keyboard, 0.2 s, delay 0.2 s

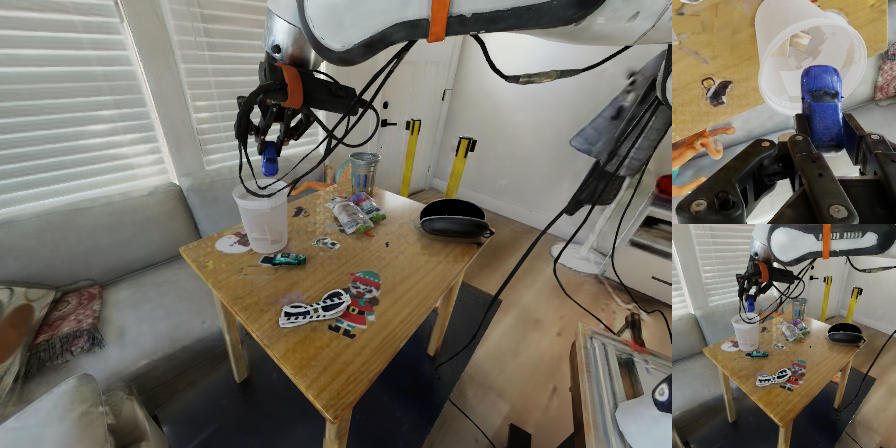R -127 147 515, -36 89 27, -87 -22 -44, 30. Camera 376, 0 52 85, 100 -1 0

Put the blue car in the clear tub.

> a5 f4 w2 i2 q1 l1 x30
